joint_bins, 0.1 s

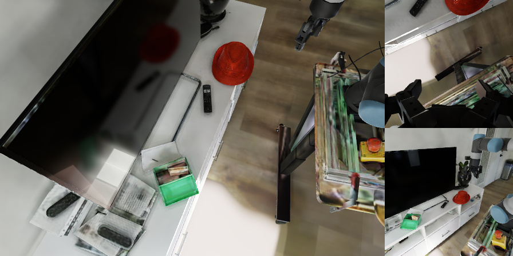R joints -207 -116 117 -91 -88 15, 334 -14 636, 1 3 -100, -67 -74 -3, 85. Camera 644 595 1215, 4 -45 -89, -100 -6 -2

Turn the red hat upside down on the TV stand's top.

114 132 136 116 136 118 251
